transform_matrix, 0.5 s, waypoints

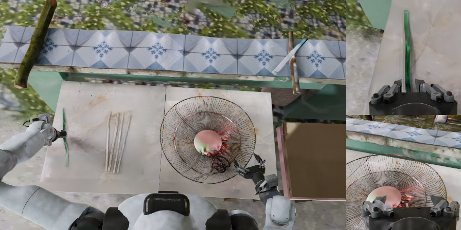R 306 -328 202, 79 22 -56, 27 -96 0, 90. L 442 551 19, 26 5 -96, 20 -98 0, 28. Camera 28 -5 1379, 37 -1 -93, 1 -100 1
right matrix: 0.543 0.271 0.795 0.306 0.155 -0.962 0.223 -0.328 0.826 0.003 -0.564 0.202; gripper: 0.090
left matrix: 0.945 0.197 0.259 0.442 0.191 -0.980 0.047 0.551 0.264 0.005 -0.965 0.019; gripper: 0.028

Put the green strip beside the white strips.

left matrix: 0.947 0.198 0.255 0.441 0.191 -0.980 0.050 0.553 0.259 0.002 -0.966 0.011; gripper: 0.022
